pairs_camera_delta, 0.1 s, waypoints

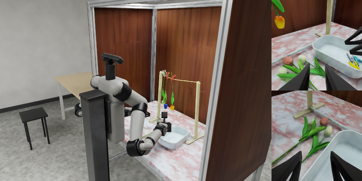R 210 265 1512, 10 4 99, 99 3 -10, 44. L 104 192 1605, 99 16 -4, -9 34 -94, 23. Base. Camera 895, 0 -94 -34

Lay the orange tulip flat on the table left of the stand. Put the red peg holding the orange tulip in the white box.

R: position x=+0 y=+0 z=+0 rotation rx=+0.1 ry=+0.7 rz=+0.6 grip=+1 | L: position x=+0 y=-1 z=+0 rotation rx=+0.0 ry=-0.3 rz=+0.1 grip=+1 | base forward=+13 left=-6 turn_left=+0.2
